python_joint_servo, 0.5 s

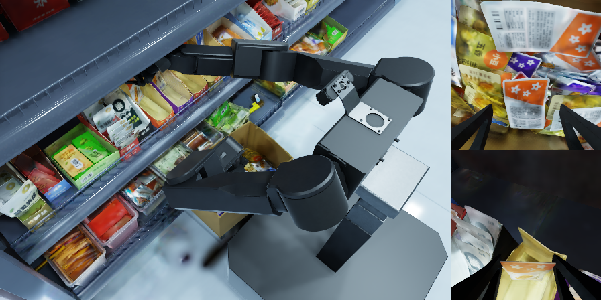R joints -76 -10 64 -43 -62 -19 43, 687 155 673, 68 44 -59, 49 -87 -9, 57. L joints 54 -17 -101 85 -56 -61 24, 339 44 294, -7 -11 -99, -2 99 -11, 76. Camera -86 559 1455, 38 -42 -83, -74 -67 0
right.servo_j([-1.329, -0.179, 1.119, -0.745, -1.091, -0.326, 0.746])
right.gripper.move(0.057)
left.servo_j([0.944, -0.300, -1.757, 1.488, -0.978, -1.059, 0.419])
left.gripper.move(0.076)

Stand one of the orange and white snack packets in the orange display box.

right.servo_j([-1.330, -0.180, 1.128, -0.739, -1.083, -0.327, 0.749])
right.gripper.move(0.054)
left.gripper.move(0.075)
